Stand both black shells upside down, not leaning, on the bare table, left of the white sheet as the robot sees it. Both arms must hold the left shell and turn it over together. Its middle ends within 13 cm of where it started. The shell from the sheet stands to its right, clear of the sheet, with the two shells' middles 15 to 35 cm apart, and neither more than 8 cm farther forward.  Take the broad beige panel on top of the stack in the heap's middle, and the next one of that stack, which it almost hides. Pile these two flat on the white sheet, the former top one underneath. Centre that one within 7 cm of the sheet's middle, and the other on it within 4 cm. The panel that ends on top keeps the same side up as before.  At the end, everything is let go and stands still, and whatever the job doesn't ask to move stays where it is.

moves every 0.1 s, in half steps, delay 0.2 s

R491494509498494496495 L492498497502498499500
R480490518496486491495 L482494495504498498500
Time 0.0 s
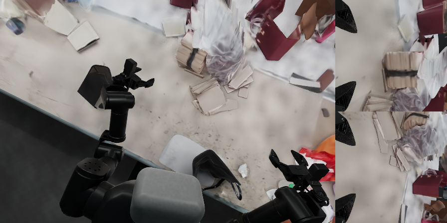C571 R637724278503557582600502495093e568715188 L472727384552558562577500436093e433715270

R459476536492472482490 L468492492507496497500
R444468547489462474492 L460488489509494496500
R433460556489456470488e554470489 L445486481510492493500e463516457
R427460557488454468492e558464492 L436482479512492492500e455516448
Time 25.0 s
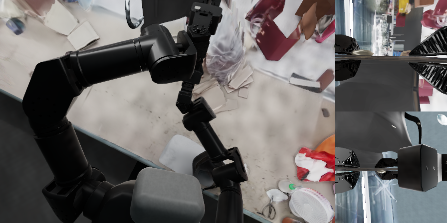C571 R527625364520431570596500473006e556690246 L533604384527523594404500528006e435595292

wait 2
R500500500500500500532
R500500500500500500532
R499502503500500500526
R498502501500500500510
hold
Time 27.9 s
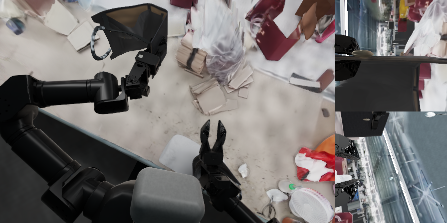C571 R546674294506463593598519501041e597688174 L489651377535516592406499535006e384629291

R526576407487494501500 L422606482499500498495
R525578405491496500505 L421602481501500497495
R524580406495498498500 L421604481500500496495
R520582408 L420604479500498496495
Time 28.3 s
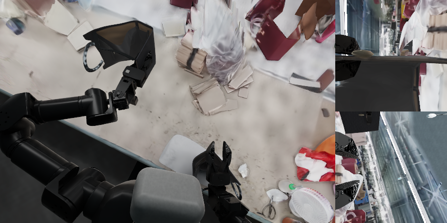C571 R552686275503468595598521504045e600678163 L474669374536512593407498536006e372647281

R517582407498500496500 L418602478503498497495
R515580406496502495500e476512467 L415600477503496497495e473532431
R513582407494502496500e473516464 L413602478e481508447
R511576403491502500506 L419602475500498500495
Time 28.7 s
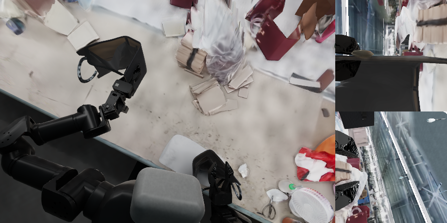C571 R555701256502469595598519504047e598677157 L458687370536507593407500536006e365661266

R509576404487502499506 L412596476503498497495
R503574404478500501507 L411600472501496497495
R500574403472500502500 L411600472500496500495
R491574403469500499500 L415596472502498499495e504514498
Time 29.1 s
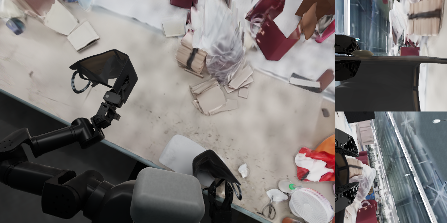C571 R556715237503477597598520502053e594677151 L442704365535504594406501535006e362664258

R483578404466500498500 L415592472e506534484
R467580412465502491500 L421600472501498502495
R454580418467506484500e470494457 L419596475
R433574438475510478500e450510448 L428600482501494497495e549624384
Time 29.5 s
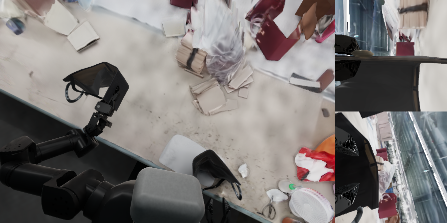C571 R553730218504499600599516496055e591676145 L427722359535502593406500535006e364673250

R420572453479512472500 L439602486503494497495e569626401
R409562477488514464500 L458560495503492497495
R403554493495516460500 L479518503501494497495
R442528502499510478500e421528461 L500492504e512514484
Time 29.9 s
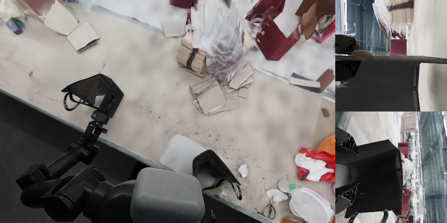C571 R538745209513512599599493488055e581679137 L415741355533501594406501533006e371690234

R485510500499504494500e464502479 L499494503e510512484
R509504496 L496494502
L499494503
hold
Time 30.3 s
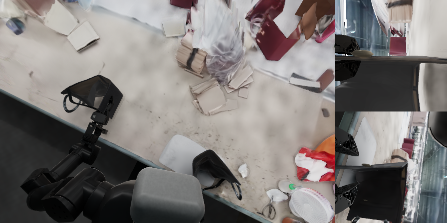C571 R530749209518510598597483483055e570683132 L415740356533500594406501533006e374693231

L500504500
L500512500
L500514500e527528477
L502514499e533532470
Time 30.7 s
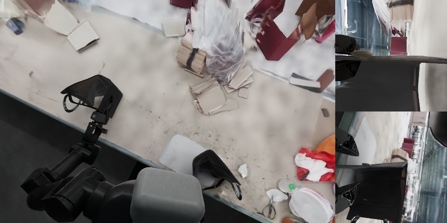C571 R530749209518510598597483483055e570683132 L415741356533500594406501533006e375695231

L492512501
L495508502
L498512501e529526481
L499518498e538532476
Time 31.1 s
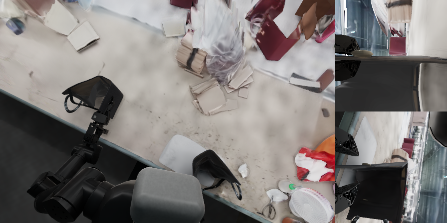C571 R530749209518510598597483483055e570683132 L416743356533500594406501533006e380699228

L493518499
L492524497
L500500500500500500495
hold
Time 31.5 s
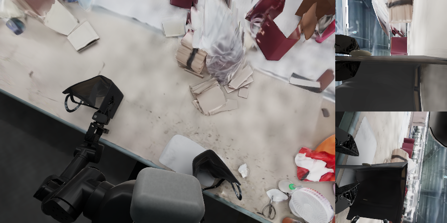C571 R530749209518510598597483483055e570683132 L416743357533498594406501533006e383703226

hold
hold
hold
hold
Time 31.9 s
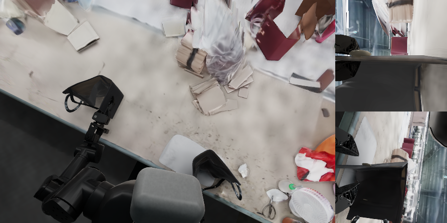C571 R530749209518510598597483483055e570683132 L416743357533498594406501533006e384703226

hold
R501504506 L499504498500500500523
R501506513 L500502500500500500523
R506510528503498501500 L496502486500500500519e523514474
R507512541504498500500 L492502473500500500508e527512462
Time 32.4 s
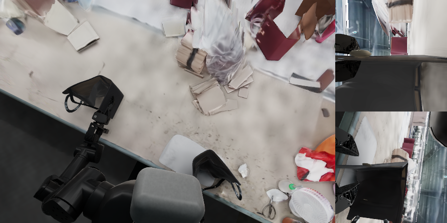C571 R530749210519511598597483483055e570684132 L416743357533498594406501533020e384703224

R511514548506498499500e483518501 L476502452
R510512551506498499500e481518502 L471504436
R514512542 L477506438
R509512540504498498500 L477506438e509488452
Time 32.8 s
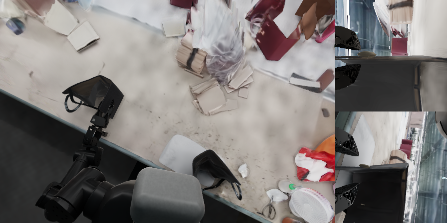C571 R532752218517507598597484484055e568687133 L413743348534498594406501534027e387703217

R508514542 L477502434e510486449
R509514544504500500500 L470504428
R504508529 L482504455
R503508527 L484504455
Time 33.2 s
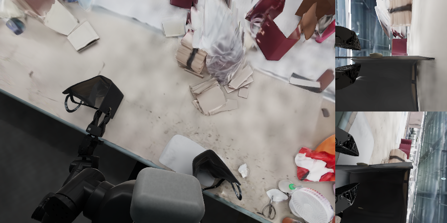C571 R534755226517505598597483485055e567690135 L409744335534498594406501534027e387699208

R505512535502498499500 L483500442
R507514545 L473506426499496498500
R504508529 L482506455
R502506528504500500500 L488504453498494501500e498482477
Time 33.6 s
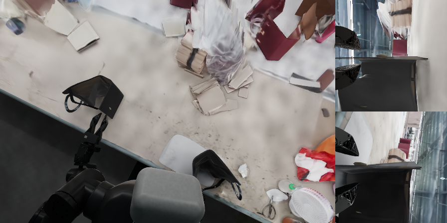C571 R535757232516504599597483485055e566694138 L405743325533497594406501533027e388696202

R502510534 L490498439500492500500e501474469
R507512545 L491504421498492501500
R504506529 L496506451
R502506530502500499500e486514508 L492502453499494498500
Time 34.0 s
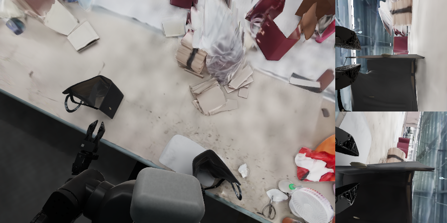C571 R536759239517502599597483484055e564698141 L403743314528497596404500528027e389692196

R503510536503500501500e484520514 L490496439500492500500
R510510542 L490502428496490500500e501468469
R507506530 L491502451497494499500e490474487
R501500513502498499460 L500502461498498501500
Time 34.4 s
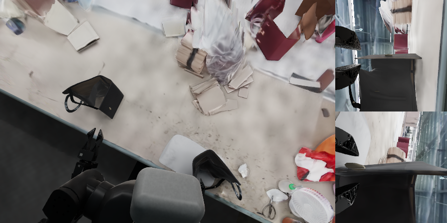C571 R537761245517501599597484484055e563700143 L400743303522498597403500522027e391688190

R499500503502498499460 L497502464
R498500501500498500460 L494502463497496499500
R498500501500500500471 L495500469497496499500e494482492
R498498501500500500484 L496500476e491484495
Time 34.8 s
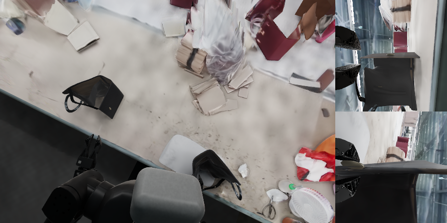C571 R537761246516501599597483484017e562702144 L400742296521498598402500521027e391685187

R498498501500500500492 L500502480498500501500
R498498501500500500492 L499502483
R498498501501500502492 L499502483498498501500
L499502483
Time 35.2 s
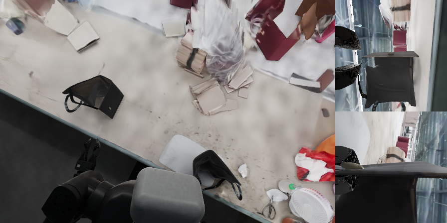C571 R537761247517501599597483484010e562702144 L399742292520499598402500520027e391682186

L497502484e495492498
L499500487499498498500e492492501
L499504494
hold
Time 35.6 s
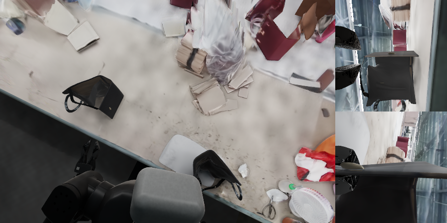C571 R537761247517501599597484484010e562702144 L398742290518499598402500518027e391681185

hold
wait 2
R497490503499498494492
R494478507500498489492
R489466518503496477492
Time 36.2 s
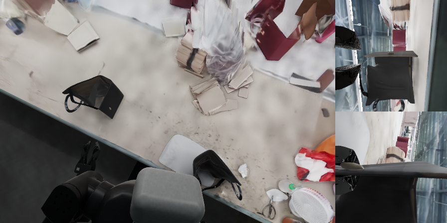C571 R537761247516501599597482484010e563701144 L398742289518500598402500518027e390681185

R484464529504494465492
R483466536506494460492
R482470539505494458492
R480476539505494458492
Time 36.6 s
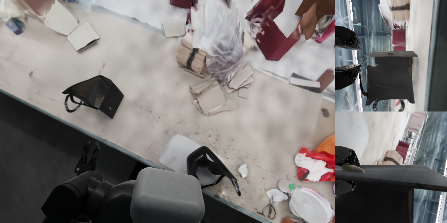C571 R532756252511497599591461489009e564700143 L398742289518500598402500518027e390681185

R479476540507494457492
R478478543509496457492
R478478545510496458492
R477480546510496458492
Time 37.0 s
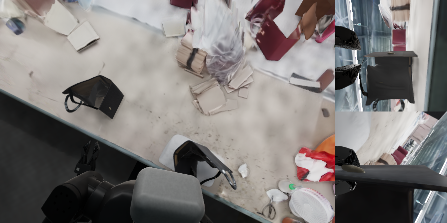C571 R527754259504492600575434492009e563701144 L398742289518500598402500518027e390681185

R477482546510496458492
R473480547512496458492
R474482549512496458492e473524519
R472484550512496459492e471526524
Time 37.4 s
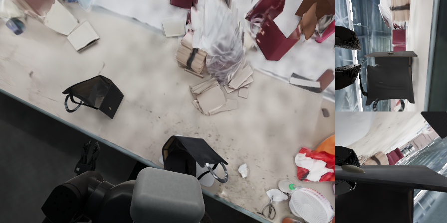C571 R521751267496486599551415490009e559705147 L398742289518500598402500518027e390681185

R476488550513498457492
R474488554513498457492
R467486554514498459492
R466486557514498459492
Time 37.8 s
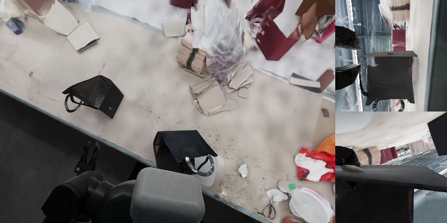C571 R515750277488481597523404484009e554710152 L398742289518500598402500518027e390681185

R466486561514498459492
R462484567514496459492
R459482571514496459492
R457476574512496458492
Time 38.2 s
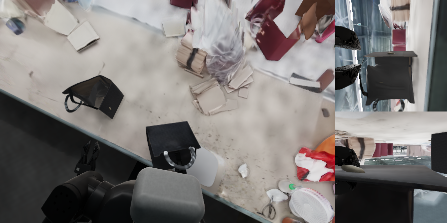C571 R507748289478478595494403476009e551715162 L398742289518500598402500518027e390681185

R455470575509496457492
R460462568506498456492
R464460562504502456492
R468458552507502457492
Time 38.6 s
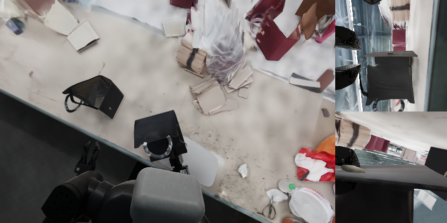C571 R497746303469483593464411472009e549719172 L398742289518500598402500518027e390681185

R471456544510502458492
R478464538510502458492
R476464535512502459492
R478466534512502459492
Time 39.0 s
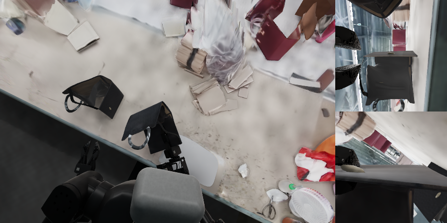C571 R491741312466491594437428470009e551720179 L398742289518500598402500518027e390681185

R479468531512502459492e524498544
R483470530514500459492e525496546
R479472527516498458492
R484478527517500460492
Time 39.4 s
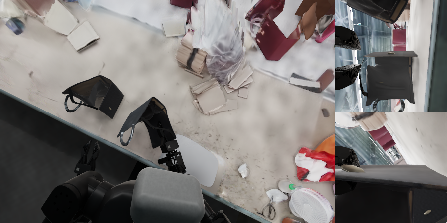C571 R486737318464495593418453467009e553720186 L398742289518500598402500518027e390681185

R481478526517500460492
R482486528517500460492
R483488525517498460492
R483506525518498461492e515490553
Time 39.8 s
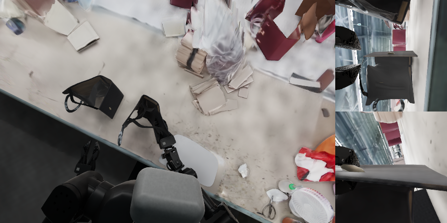C571 R483736322463497593408484463009e556719194 L398742289518500598402500518027e390681185

R485522524519500463492e511488559
R489516514510498478492
R494498505504498494492
R499486503
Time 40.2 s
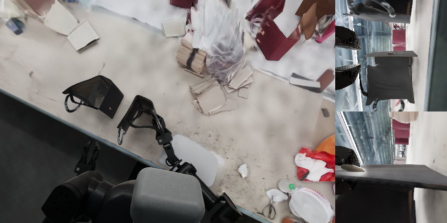C571 R480741326462498592408510462009e557717202 L398742289518500598402500518027e390681185

R499488503
R501488502
R501488502
R501490502
R501494502
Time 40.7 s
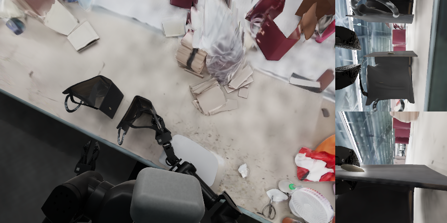C571 R479740326462498592408510462009e557717203 L398742289518500598402500518027e390681185

hold
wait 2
R500504500
R500510500
R500516500
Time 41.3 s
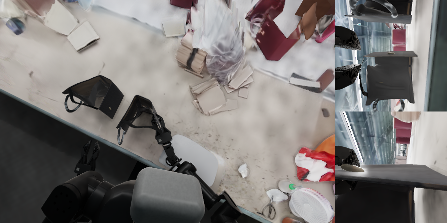C571 R480739327462497592408510462009e558717203 L398742289518500598402500518027e390681185

R499518498e512492521
R497518499e514490527
R499518498
R502520499
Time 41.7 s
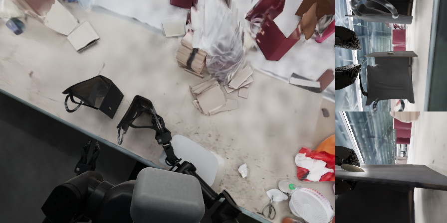C571 R479741327462496592408509462009e558717205 L398742289518500598402500518027e390681185

R502520499
R499520498
R497520497e504494518
R498524496e505492520
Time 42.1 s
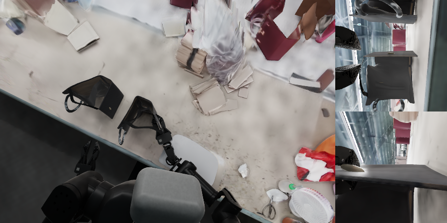C571 R480743327462496592408510462009e558716208 L398742289518500598402500518027e390681185

R500500500500500500492
R500500500
hold
R500506500
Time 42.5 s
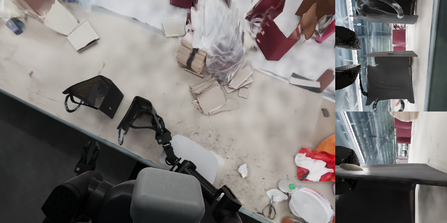C571 R479743327462495592408509462009e559715210 L398742289518500598402500518027e390681185

R500506500
R500506500500500500524
R502506499500500500524
R501508497499500498521
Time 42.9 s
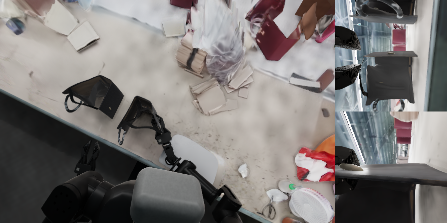C571 R479742327462494592408509463011e559715210 L398742289518500598402500518027e390681185

R502510499499500498509
R502508499
R502506499
hold
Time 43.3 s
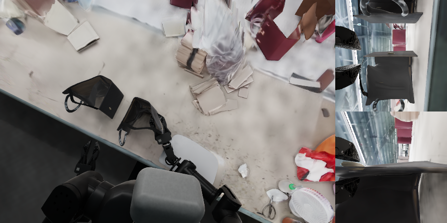C571 R480743327462494592408509463032e559715210 L398742289518500598402500518027e390681185

hold
R505502482
R512502468
R528506435
R537506411
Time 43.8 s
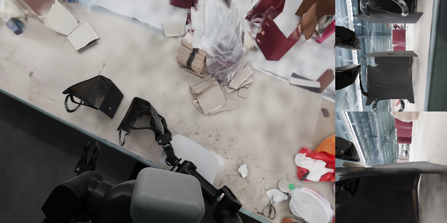C571 R480743324462494592408509462032e561715207 L398742289518500598402500518027e390681185

R544510393e569480438
R544508388e568474441
R560512414491504509500
R577518441484508518500
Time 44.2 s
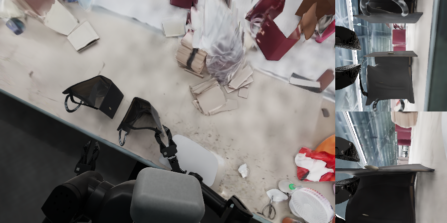C571 R489744305462494592408509463032e571712196 L398742289518500598402500518027e390681185

R587524489477516528500
R589528528472520535500
R583524548471520537500
R580522552473520536500
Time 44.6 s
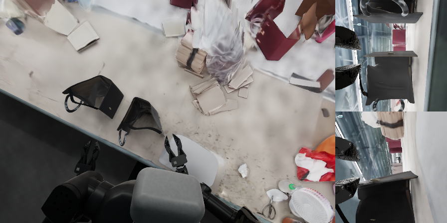C571 R505749301472503596405486472032e578709189 L398742289518500598402500518027e390681185

R575516559475520537496
R574516561476520539500
R573516564476520539500
R568514564476520539500
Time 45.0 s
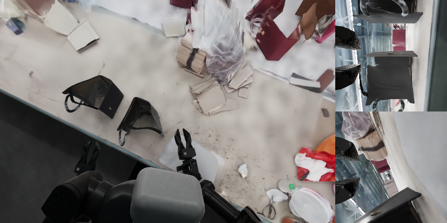C571 R521755312483517597411456492030e580708190 L398742289518500598402500518027e390681185

R569510566479520540500
R571510565479520542500
R577512564479520540500
R581512562479520540500
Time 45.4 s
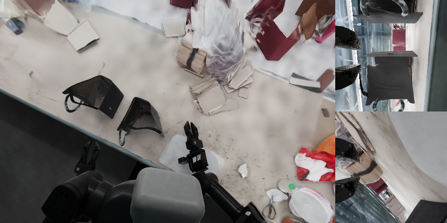C571 R534760324489530595428432514029e581707194 L398742289518500598402500518027e390681185

R587512562479520542500
R590512558479520542500
R598512557479520540500
R600510556479520540500
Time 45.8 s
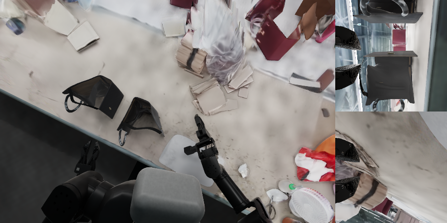C571 R549765334490543590455418535029e582705200 L398742289518500598402500518027e390681185

R609510552477520541500
R614512548476518539500
R578502533486512522500
R538494516497506503500
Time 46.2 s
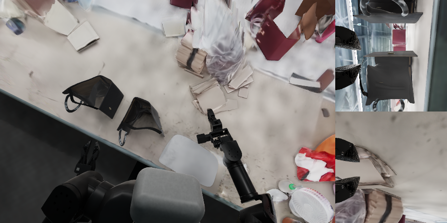C571 R567769343484555582486417553029e584701208 L398742289518500598402500518027e390681185

R496500502
R496502500
hold
hold
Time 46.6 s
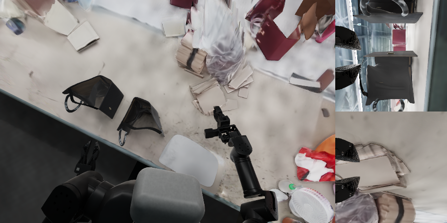C571 R572768345486556582489417555029e584700212 L398742289518500598402500518027e390681185

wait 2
R502506499
R503510501
R504512500498502501500
R505510502
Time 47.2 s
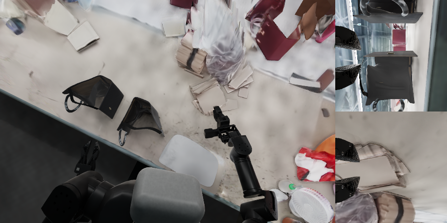C571 R572769345486556582489417555029e584700212 L398742289518500598402500518027e390681185

R505510502
R505512502
R505512502
R505510502
